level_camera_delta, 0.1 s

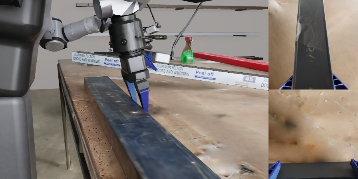R 18 215 777, 25 97 7, 26 0 -96, 103. L 91 156 1150, 68 67 -30, -40 0 -92, 46. Camera 249, 0 21 98, 100 0 0

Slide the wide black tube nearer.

R490491497499499502500 L500500500500500500455
